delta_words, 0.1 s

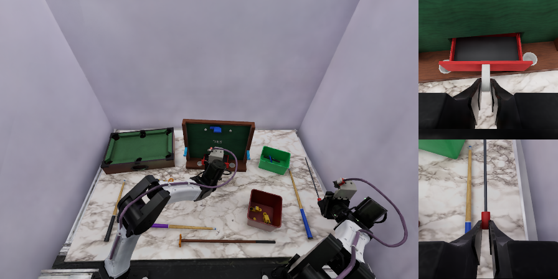R 467 739 345, 3 51 86, 100 0 -4, 13. L 32 778 539, 13 39 91, 99 1 -15, 12. Camera 840, 1 73 68, 100 -1 0

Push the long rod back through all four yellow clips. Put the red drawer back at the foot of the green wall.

R right 0 close 13 L left 5 down 3 away 8 ccw 4 close 12
